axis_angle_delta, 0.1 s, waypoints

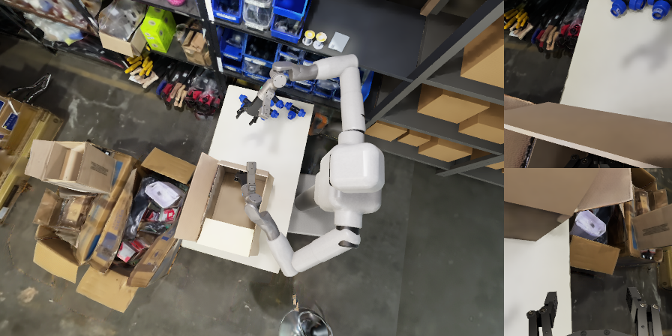R 471 -255 458, 51 56 -65, 82 -8 57, 72. L 458 -25 351, 34 -68 -65, -94 -19 -29, 0. Camera 369 239 1588, 3 -23 -97, -99 -14 0

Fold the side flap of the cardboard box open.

right position: 0.0 -0.1 0.0; rotation: 0.69 -0.10 -0.72 0.6; gripper: 7.2
left position: -0.3 -2.2 0.3; rotation: -0.13 0.17 -0.98 0.3
